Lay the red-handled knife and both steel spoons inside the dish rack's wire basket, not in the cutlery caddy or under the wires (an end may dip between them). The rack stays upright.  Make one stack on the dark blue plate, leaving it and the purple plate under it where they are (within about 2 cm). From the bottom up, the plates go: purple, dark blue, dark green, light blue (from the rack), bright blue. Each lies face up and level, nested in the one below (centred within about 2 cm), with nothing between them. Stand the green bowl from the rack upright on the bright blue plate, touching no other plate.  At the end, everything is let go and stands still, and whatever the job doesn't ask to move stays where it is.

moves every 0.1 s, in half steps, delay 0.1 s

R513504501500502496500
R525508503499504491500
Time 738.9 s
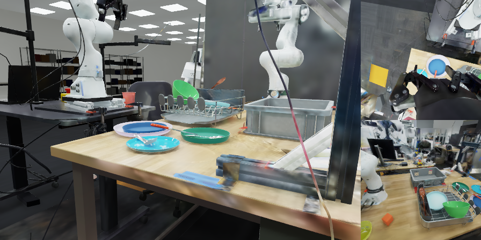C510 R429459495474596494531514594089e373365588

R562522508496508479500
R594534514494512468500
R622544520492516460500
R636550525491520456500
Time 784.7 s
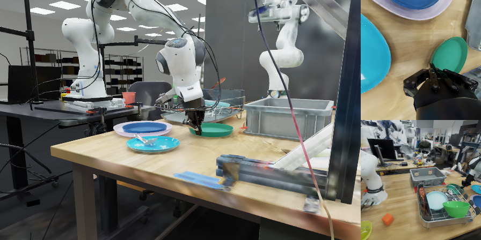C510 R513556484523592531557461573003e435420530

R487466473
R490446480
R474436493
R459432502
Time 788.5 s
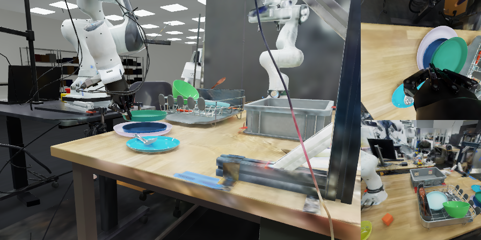C510 R447544491523592532553461575003e406389534

R501548494
R504542491
R504536488
R506532487
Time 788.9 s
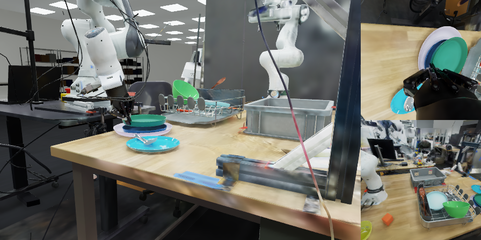C510 R446548492522592532553461575003e407391532

R508530486
R508524486
R507520489
R507516489
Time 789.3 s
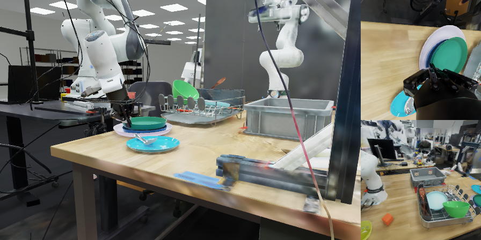C510 R446550492522592532553461575003e408393531

R507514489
R504512488499500498515
R504512488499500498515
R504512491500500500513
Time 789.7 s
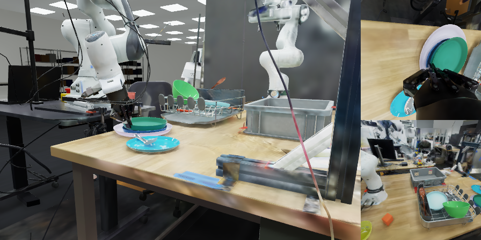C510 R447551491523592532553461576014e408393530

R503510493
R502508496
hold
hold
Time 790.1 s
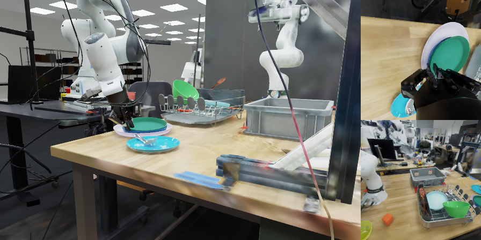C510 R447552490523592532553461575018e408394529

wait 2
R499496503
R499496503
R499496503
R499496503
R499496503
R499496503
R498496501
R497496502
R497496502
R497496502
R497496502
R497498502
R497498502
R497498502
R497498502
R493484497
R490470492
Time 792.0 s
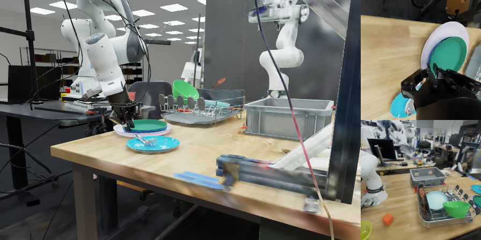C510 R447552490523592532553461576018e408394530

R486450485
R483434485
R487416491
R490406499
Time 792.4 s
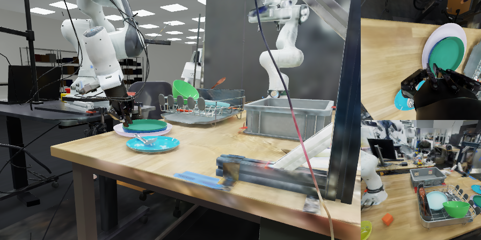C510 R446545487522593530553463576018e407390533

R514406526502502499500
R535412551501502502500
R568426589498504504511
R595438617496504505511
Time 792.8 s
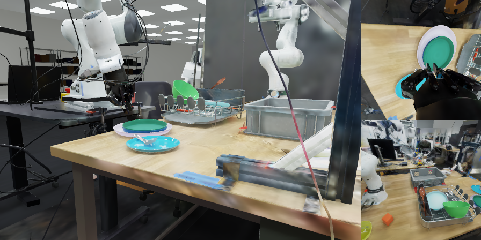C510 R449532490522593529554463575020e405382542

R613448634494506506508
R620458637492508505500
R619462635490512504500
R617464629489512502500
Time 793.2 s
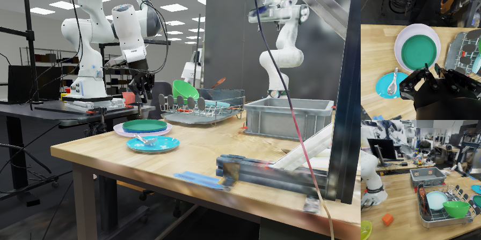C510 R468525511518595526557468576028e408376555

R615464626489514502500
R617464622489514502500
R619464621490514504500
R618466619490512504500
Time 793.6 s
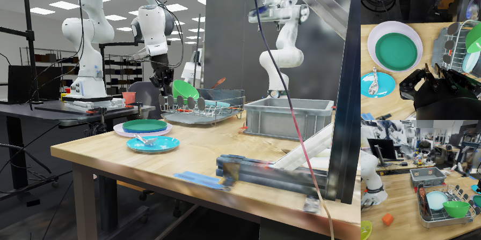C510 R486520531517596520562473574028e411373565

R618468619490510504500
R621468617490510504500
R628470616493510504500
R632472615493512504500
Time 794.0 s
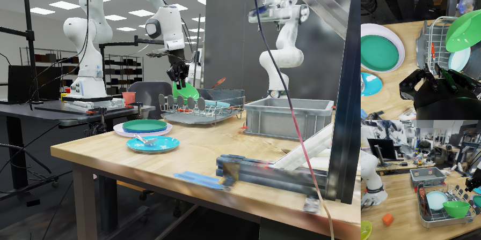C510 R502515551515598514566480573028e414372573

R629486607493510504500
R622504600496510505500
R593532569499508506500
R567552535500506507500
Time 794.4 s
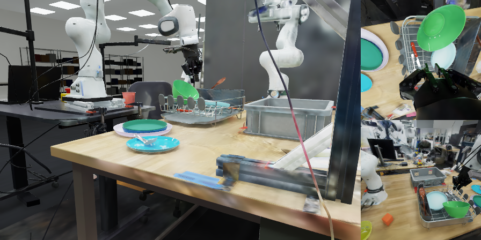C510 R518510570515598509569483570028e418374577

R541550505502504506500
R529540489
R524528485
R523518488
